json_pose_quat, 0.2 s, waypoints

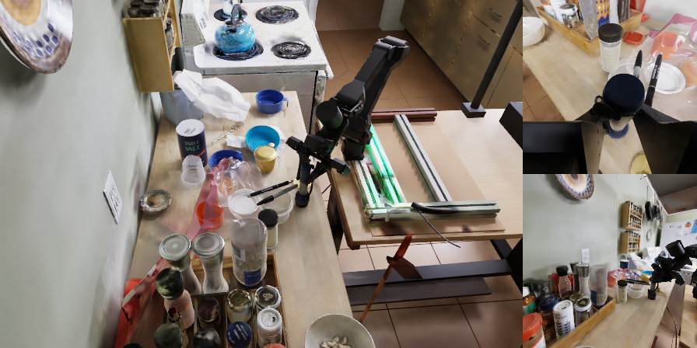R 201 215 108, 53 57 -63, 73 -69 -1, 23. Camera 365 955 852, -4 -72 -70, -100 6 0
{"arm": {"position": [0.201, 0.215, 0.108], "rotation": [0.173, -0.830, -0.355, -0.395], "gripper": 0.023}}

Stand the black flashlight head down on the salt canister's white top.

{"arm": {"position": [0.193, 0.211, 0.131], "rotation": [0.176, -0.828, -0.353, -0.398], "gripper": 0.000}}
